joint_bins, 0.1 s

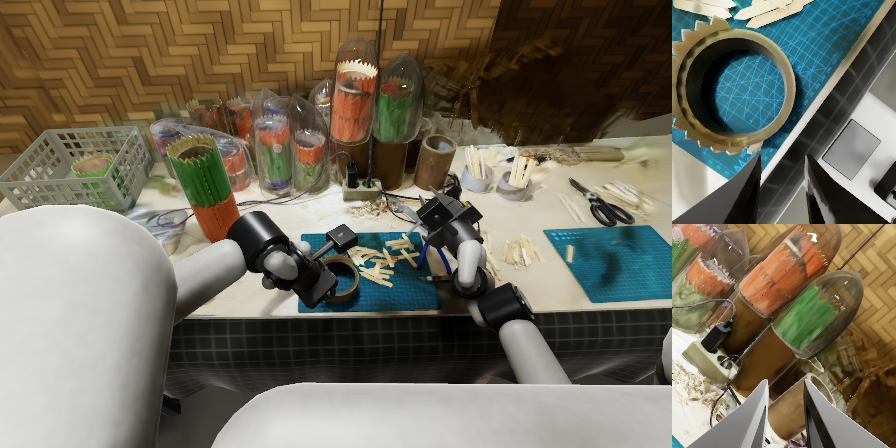R joints 22 21 -5 -123 -33 -9 -8, 558 -125 209, 93 36 9, 20 -69 70, 22. L joints -11 48 -38 -132 29 67 -9, 419 74 87, 25 -37 -89, -80 -60 2, 27. Torso joints 621. Base. Camera 61 59 630, 70 -1 -71, 0 -100 1

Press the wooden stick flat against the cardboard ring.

done
